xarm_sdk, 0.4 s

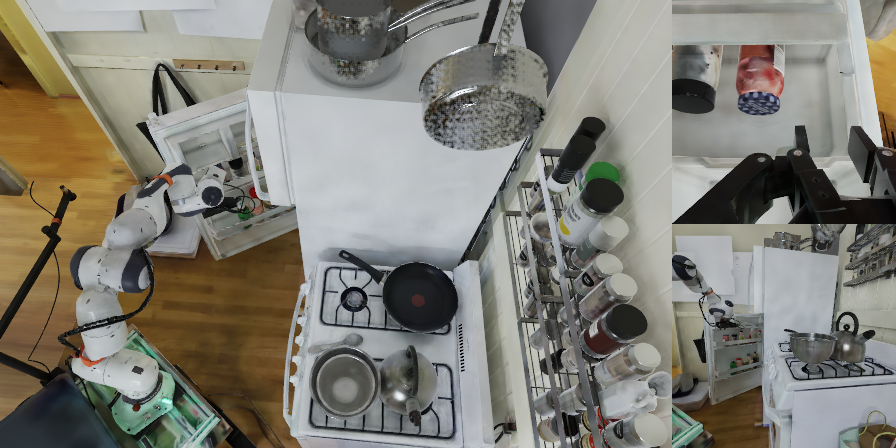R 659 394 77, 30 69 -66, -91 40 0, 33. Camera 163 -715 1517, 41 34 -85, 65 -76 0
arm.set_servo_cartesian([659.5, 393.9, 76.9, 179.6, 48.5, -114.1])
arm.set_gripper_position(324)

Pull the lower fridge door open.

arm.set_servo_cartesian([753.5, 425.1, 19.2, 180.2, 49.9, -114.3])
arm.set_gripper_position(810)
